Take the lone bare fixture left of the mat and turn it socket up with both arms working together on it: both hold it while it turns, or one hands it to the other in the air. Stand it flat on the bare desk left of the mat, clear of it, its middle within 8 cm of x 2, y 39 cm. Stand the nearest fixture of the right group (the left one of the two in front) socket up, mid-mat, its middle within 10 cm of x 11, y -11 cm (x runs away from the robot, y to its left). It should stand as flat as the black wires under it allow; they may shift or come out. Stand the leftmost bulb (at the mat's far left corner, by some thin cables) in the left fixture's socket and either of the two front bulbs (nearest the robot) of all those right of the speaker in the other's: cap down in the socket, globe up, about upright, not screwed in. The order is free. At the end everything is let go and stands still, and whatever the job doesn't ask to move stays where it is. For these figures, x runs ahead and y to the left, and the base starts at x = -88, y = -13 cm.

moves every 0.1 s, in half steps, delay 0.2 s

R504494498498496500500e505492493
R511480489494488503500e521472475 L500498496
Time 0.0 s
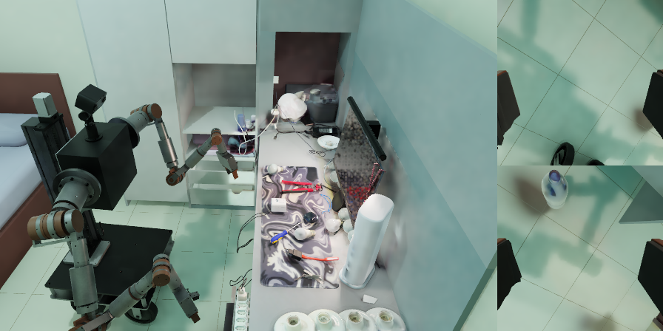C534 R450814464529596496551481416072e375788435 L479813689529596498552482416072e405795667 E500528

R521460475486478504500e539442453 L501498496
R527440454481472506500e550410431
R524420431475470509500e550380417
R514404402471472514500e539354411
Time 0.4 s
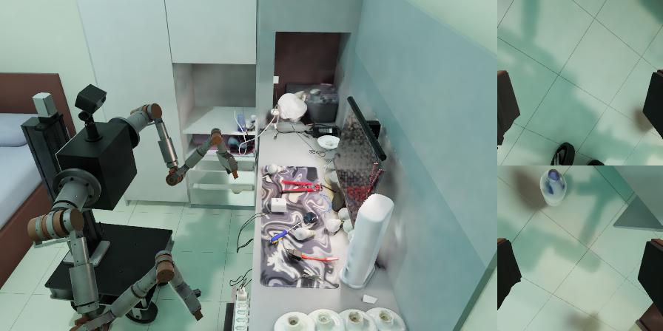C534 R454806460528596493564476427072e380776427 L479813689529596498552482416072e405795667 E500528

R499392375470480518500e519336407
R476384354472490520500e491328410
R453378343476498521500e458330419
R430382341482508520500e431342432
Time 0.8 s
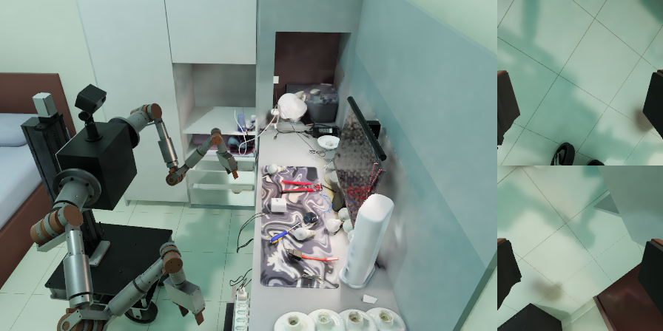C534 R453786437518596478579473445072e383746409 L479813690529596498552482416072e405795667 E500528

R413390351490516517500e411366444
R404408373498518514500e402394458
R407428401503518510500e406422471
R425450429505516505500e423448481
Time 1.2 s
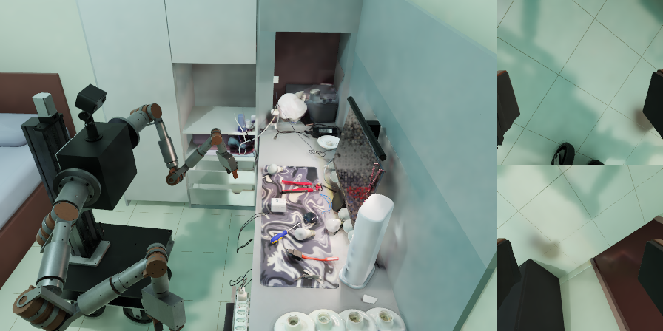C534 R436765407502595470578480441072e370719397 L479813690530596498552482416072e405795667 E500528

R453470459504510501500e453474492
R482486484e481490496
R497496494
hold
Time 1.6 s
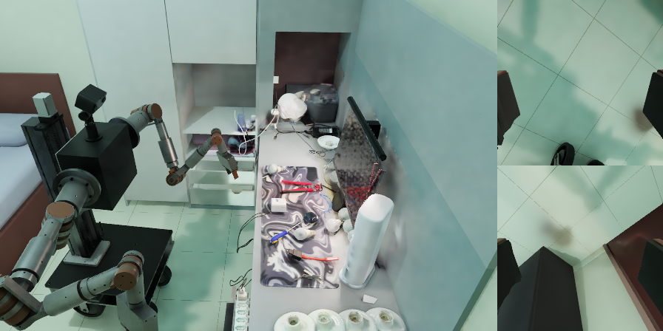C534 R424758397497596472573483434072e357710394 L480813689530596498552482416072e406795667 E500528

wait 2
L509494491500502500500e506498501
L533474461498512496500e527488503
L565446425497524494500e553472503
L584418397499532492500e579456506
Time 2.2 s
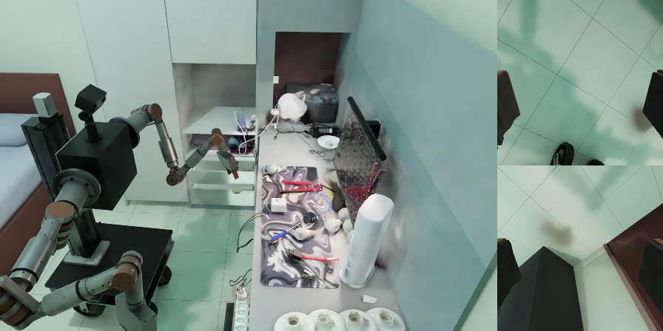C534 R424757397497596472573483434072e357710394 L482811685530595496548481415072e410793667 E500528

L590394380505538491500e596438508
L583380375511540493500e606420511
L568372383520540496500e611402514
L553372405528536497500e607386517
